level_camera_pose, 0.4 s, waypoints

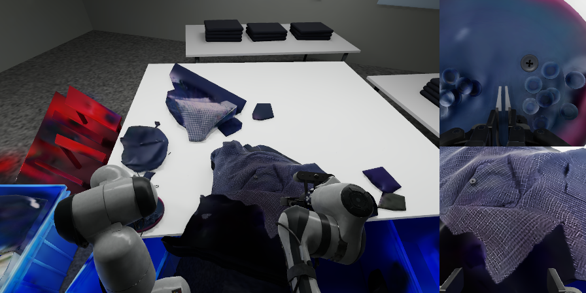R 306 701 382, 1 89 46, 100 3 -8, 89. L -400 1078 500, 0 100 -1, 90 0 -44, 17. Camera 1096, 2 72 69, 100 -2 0
R576675346501589546600503492089 L400769375500600499590500456017

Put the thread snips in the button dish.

L398769375500600500590500456000
